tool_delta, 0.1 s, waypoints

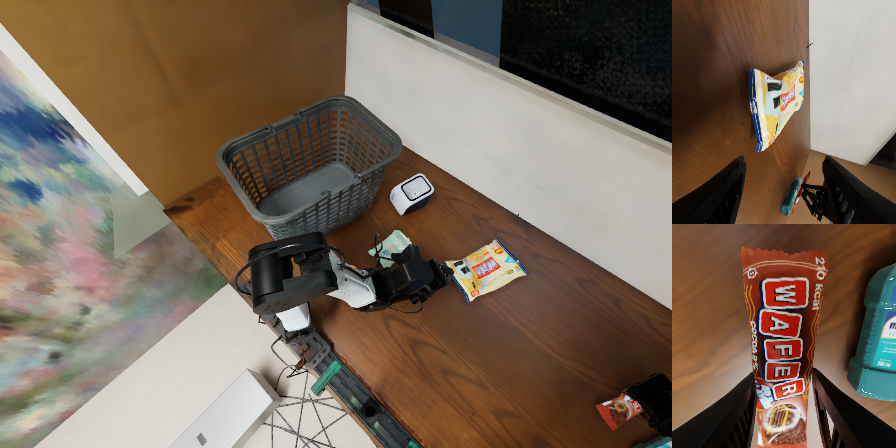R 658 741 2, 17 98 11, 42 3 -91, 42. L 274 707 273, 84 43 33, 40 -90 16, 59. Camera 819, 0 85 52, 100 0 0

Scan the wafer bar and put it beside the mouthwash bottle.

R480509549498495499498 L488477549501502498499
